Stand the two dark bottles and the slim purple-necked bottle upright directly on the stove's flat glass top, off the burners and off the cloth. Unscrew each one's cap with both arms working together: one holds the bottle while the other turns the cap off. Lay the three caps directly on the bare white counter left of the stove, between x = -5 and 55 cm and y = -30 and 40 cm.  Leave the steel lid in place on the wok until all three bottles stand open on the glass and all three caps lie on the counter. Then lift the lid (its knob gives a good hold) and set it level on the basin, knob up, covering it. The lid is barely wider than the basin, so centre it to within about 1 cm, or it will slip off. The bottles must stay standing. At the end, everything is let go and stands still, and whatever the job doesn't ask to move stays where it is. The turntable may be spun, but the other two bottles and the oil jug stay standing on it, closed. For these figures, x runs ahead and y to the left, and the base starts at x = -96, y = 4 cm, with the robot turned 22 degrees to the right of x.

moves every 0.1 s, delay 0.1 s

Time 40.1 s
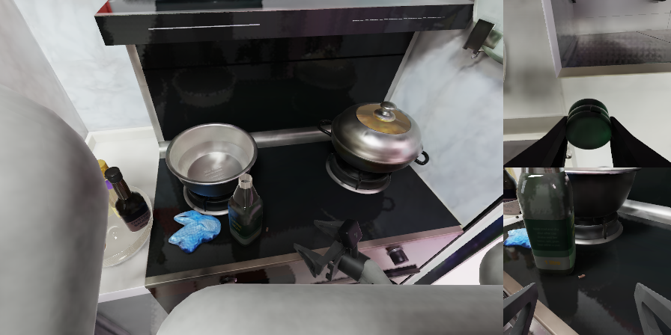C545 R538634330427516566567500574082e618577245 L403631283501600499514499401033e420508239

R529504501500505499500 L473548486500503501490
R519503500500503500500 L487548494
R508500500 L496537501
R504500500 L497527501
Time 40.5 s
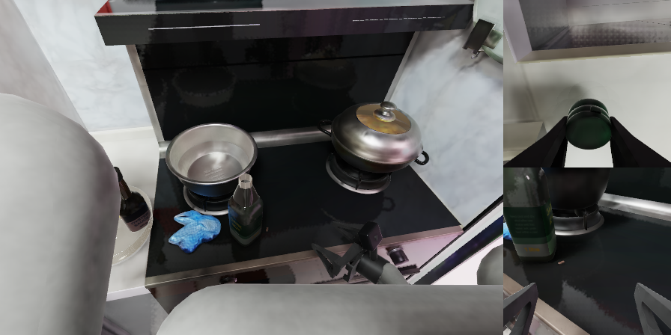C545 R548636331431517570571500570082e620573246 L395649278501600498512498401033e416519250

L493516501
L490511500
L490506500502500503490
L492504501
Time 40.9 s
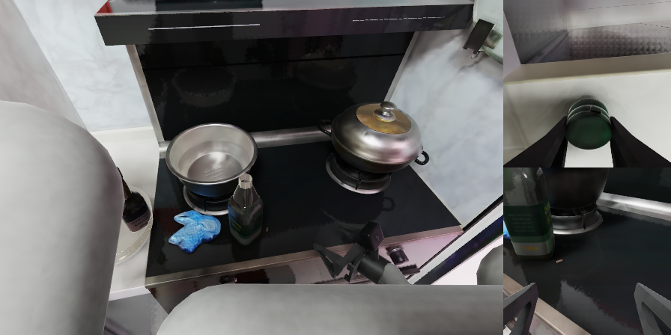C545 R548636331431517571572500570082e620573246 L396656278501600498511498401033e415525254

L491501501501500502522
L491499500501500502522
L491498501501500502521
L492498500
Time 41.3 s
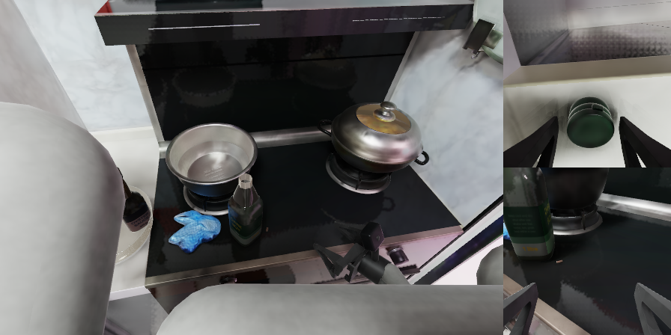C545 R549636331431516571572500570082e620573246 L395657278501600498512498401052e415527254

L492498500
L493498500
L495499500
L497499500
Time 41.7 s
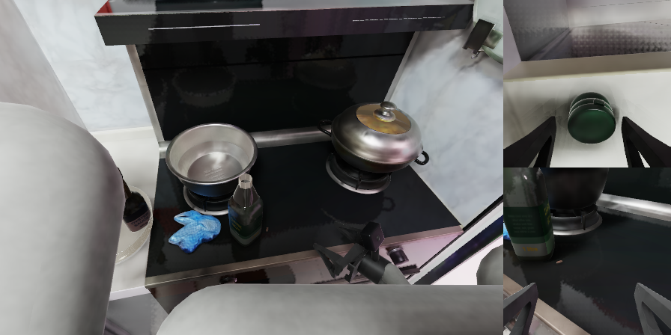C545 R549636331431516571572500570082e620573246 L394657278500600499512499401054e415526254

L498499500
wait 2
L500494500
L499488500
L500474500
L500461501
